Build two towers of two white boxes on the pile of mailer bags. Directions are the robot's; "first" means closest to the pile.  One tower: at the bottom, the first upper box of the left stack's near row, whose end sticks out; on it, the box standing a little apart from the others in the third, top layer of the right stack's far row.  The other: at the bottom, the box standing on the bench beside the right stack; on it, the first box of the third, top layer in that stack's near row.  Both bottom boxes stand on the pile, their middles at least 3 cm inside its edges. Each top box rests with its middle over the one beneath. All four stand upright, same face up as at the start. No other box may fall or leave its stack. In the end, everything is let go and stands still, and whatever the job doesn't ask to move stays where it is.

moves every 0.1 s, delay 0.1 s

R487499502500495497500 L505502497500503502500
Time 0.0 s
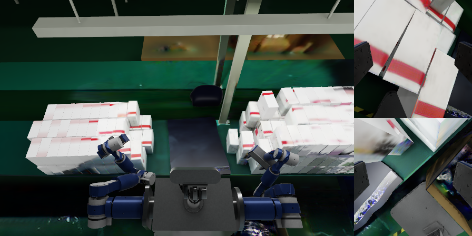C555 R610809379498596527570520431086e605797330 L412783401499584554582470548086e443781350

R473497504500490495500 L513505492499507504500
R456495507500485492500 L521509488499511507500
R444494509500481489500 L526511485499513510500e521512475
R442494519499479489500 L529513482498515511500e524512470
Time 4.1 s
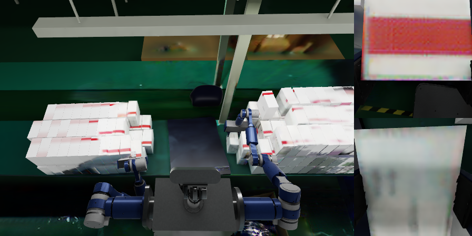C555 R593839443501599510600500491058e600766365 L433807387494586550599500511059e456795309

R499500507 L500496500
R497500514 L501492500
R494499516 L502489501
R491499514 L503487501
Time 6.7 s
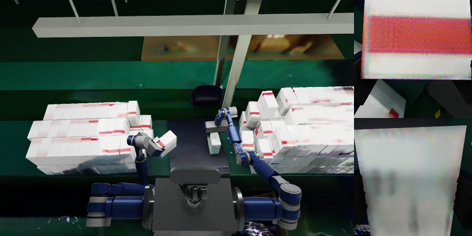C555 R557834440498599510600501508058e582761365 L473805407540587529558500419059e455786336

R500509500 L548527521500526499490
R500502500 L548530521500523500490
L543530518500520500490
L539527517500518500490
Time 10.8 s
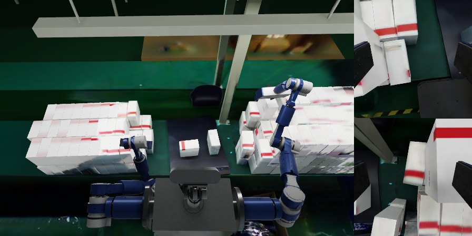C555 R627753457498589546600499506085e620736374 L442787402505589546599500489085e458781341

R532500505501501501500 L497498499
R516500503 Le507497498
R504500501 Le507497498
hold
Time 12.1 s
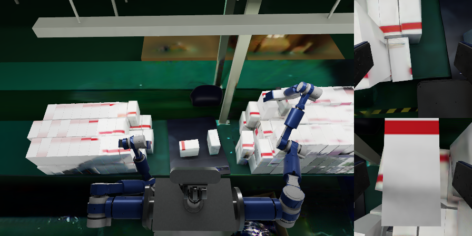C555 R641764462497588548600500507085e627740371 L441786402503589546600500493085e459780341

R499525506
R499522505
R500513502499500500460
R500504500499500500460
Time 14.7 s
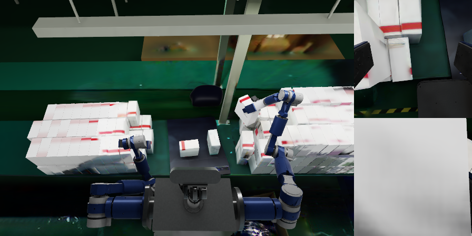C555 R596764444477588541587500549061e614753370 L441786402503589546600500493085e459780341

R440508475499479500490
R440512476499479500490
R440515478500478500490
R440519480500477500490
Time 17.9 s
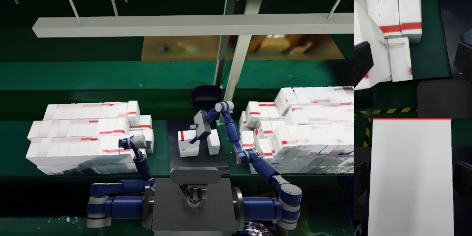C555 R516793420454588495490501600085e581756367 L441786402503589546600500493085e459780341

R520443502500508499500
R533452502499513498500
R549467502498519496500
R560477503497525495500
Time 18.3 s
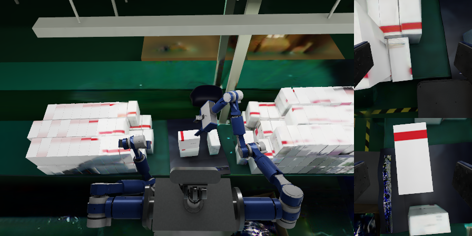C555 R525774420455589500504502600085e584749370 L441786402503589546600500493085e459780341

R565482503497527495500
R565485503497527495500
R565486502497527495500
R566485502497528495500
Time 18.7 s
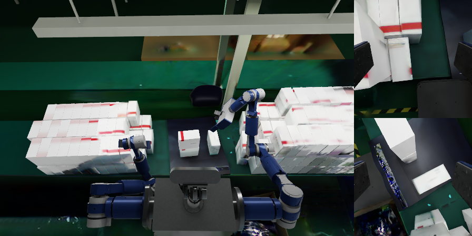C555 R556766421465593513548505588085e595750372 L441786402503589546600500493085e459780341

R566485502497528495500
R565485503497527494500
R566485502496527494500
R566485502497527495500
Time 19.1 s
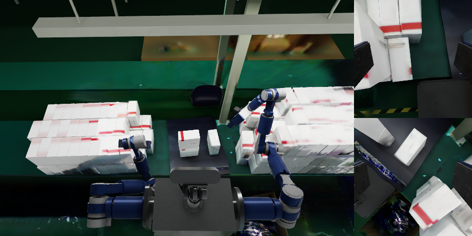C555 R584760421480596519579504561085e607747373 L441786402503589546600500493085e459780341

R566488501496526496477
R567490500495524496477e540483498
R567492500495521496491e542482495
R568494500495520496500
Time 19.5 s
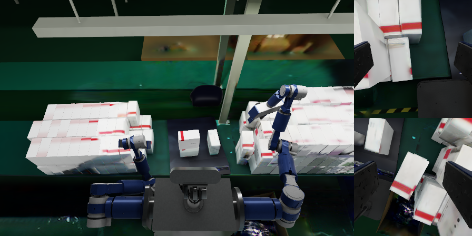C555 R608756421491598518594503533065e620741373 L441786402503589546600500493085e459780341

R566497499494518497500
R564499498494515498500
R549500498495511499500
R535501499496508499500
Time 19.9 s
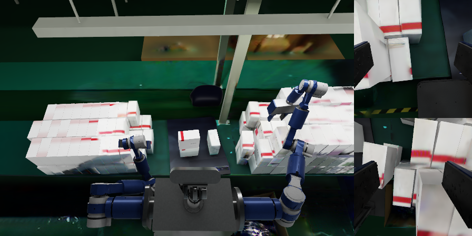C555 R637755420499599510600500507064e633734370 L441786402503589546600500493085e459780341

R517500500498504500500
R504500500
R500500500
hold
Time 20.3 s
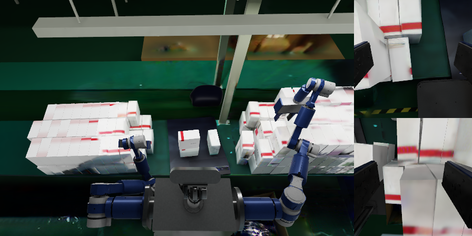C555 R642755420499600508600500503063e636731369 L441786402503589546600500493085e459780341

hold
R501514500496499499460
R503527501491499499460
R504538501490499499468
R504544501491499499481
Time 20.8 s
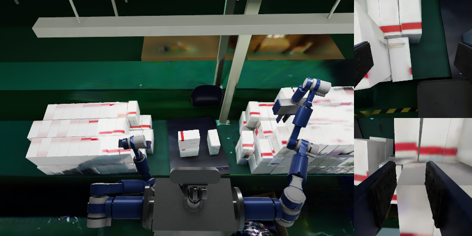C555 R642762421500600501600500504023e636733369 L441786402503589546600500493085e459780341

R502544500495499500492
R500540499
R500528495
R501518491
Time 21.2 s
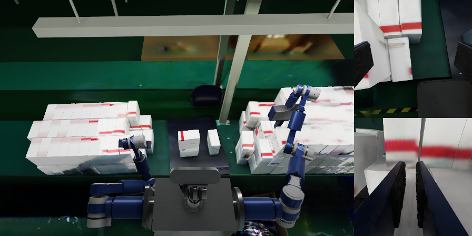C555 R643781420500600494600500506009e635743367 L441786402503589546600500493085e459780341

R502508487
R502503484
R502501483
R502501483
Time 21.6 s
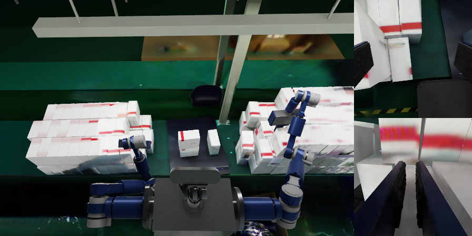C555 R643782415500600495600500506009e637748364 L441786402503589546600500493085e459780341

R501500484
R501500485
R501501491
R501501497
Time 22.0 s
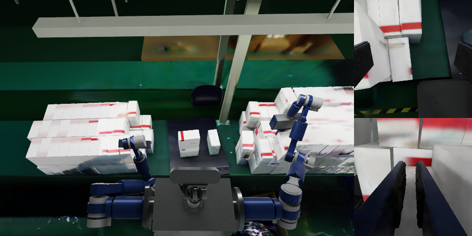C555 R643782409500600495600500506009e639752362 L441786402503589546600500493085e459780341

R500489505
R499478510
R499464506
R500455501
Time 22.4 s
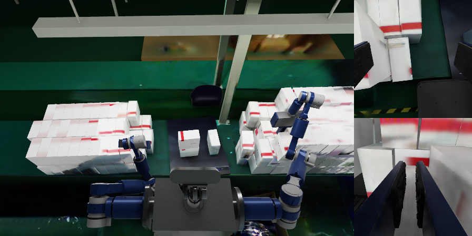C555 R643776410500600494600500506009e640747363 L441786402503589546600500493085e459780341

R501456497501500500540e506465505
R501460495502500500540e508470501
R502474483507500500540
R503487472513500500538
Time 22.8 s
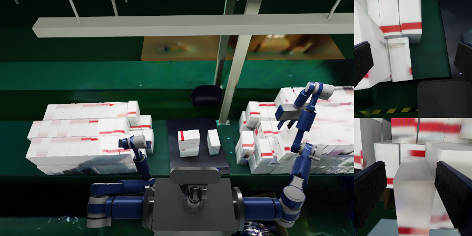C555 R643758407500600500600500506063e644738362 L441786402503589546600500493085e459780341

R505498460519500501522
R506503452524500502505
R507507451524499501500
R505508455524499500500
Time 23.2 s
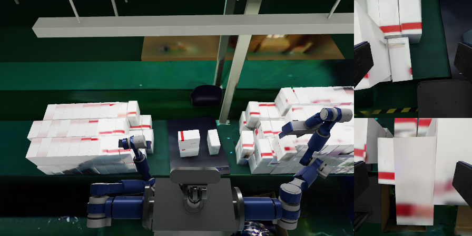C555 R645758389498595532600500505085e656751349 L441786402503589546600500493085e459780341

R503507467518500500500
R503506476512500500500
R502503488506500501500
R500501497
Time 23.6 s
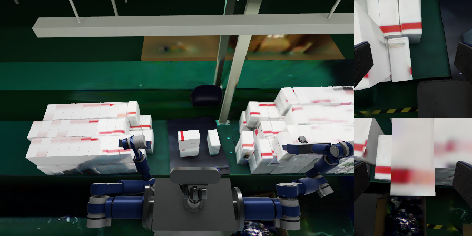C555 R646760379498587550600499506085e661760339 L441786402503589546600500493085e459780341

hold
Re503499496
Re503499496
hold
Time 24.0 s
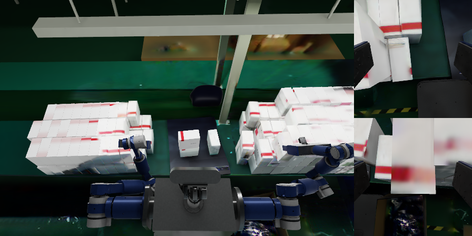C555 R646760379498586551600500506085e661761337 L441786402503589546600500493085e459780341

hold
hold
R501512497
R502523494
R501529496
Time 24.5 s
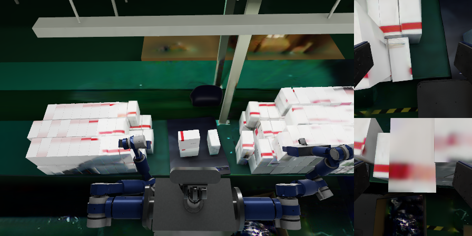C555 R646763378497586550600500506085e661764335 L441786402503589546600500493085e459780341

R500530499e501526465
R500527500e503521463
R500525499
R500514500500500500460
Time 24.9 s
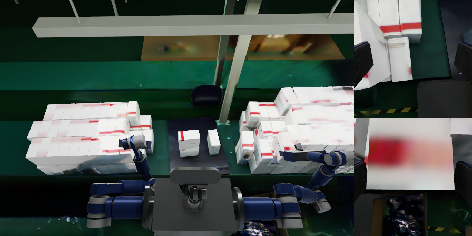C555 R646776378497586550600500506085e660774323 L441786402503589546600500493085e459780341

R500504500500500500460
R500500500500500500460
R500500500500500500460
R500500500500500500460
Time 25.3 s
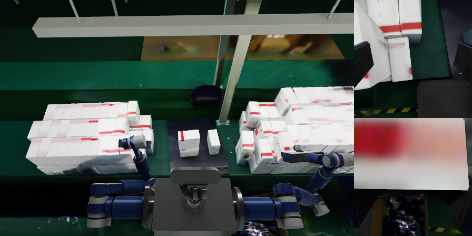C555 R646777377497587550600500506053e659776321 L441786402503589546600500493085e459780341

R500500500500500500460
R497489500
R494479500
R488475502e517471512
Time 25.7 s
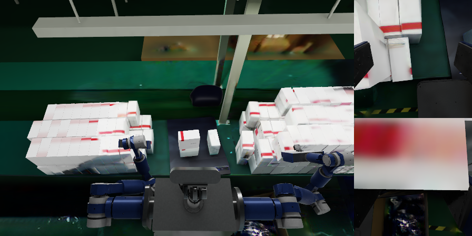C555 R645774377497587549600500506053e660774323 L441786402503589546600500493085e459780341

R483476502e519468509
R490486501
R498495501
hold
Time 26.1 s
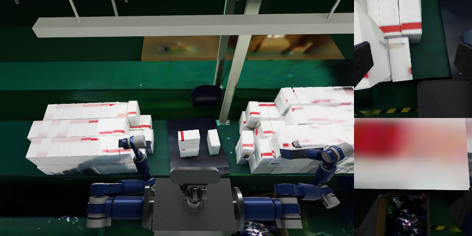C555 R640767378497587550600500506053e665765327 L441786402503589546600500493085e459780341

hold
hold
R488500507
R477500513
R462499522
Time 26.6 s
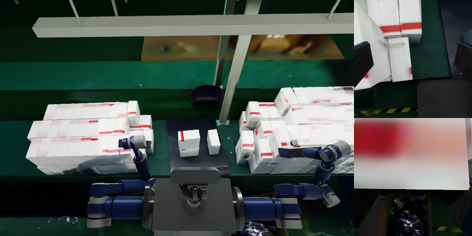C555 R637767380497587550600500506053e665762329 L441786402503589546600500493085e459780341

R451499528500498499490e509463515
R447498531e502461524
R448498531
R445496533
